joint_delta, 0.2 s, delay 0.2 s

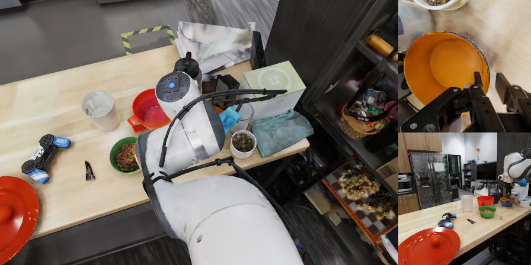R joints -9 -24 3 -148 -14 133 -29, 435 -78 65, 13 -22 -97, -50 83 -25, 24. Camera 96 49 773, 43 -16 -89, -33 -94 1

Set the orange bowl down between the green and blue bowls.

R501504500506501498498501
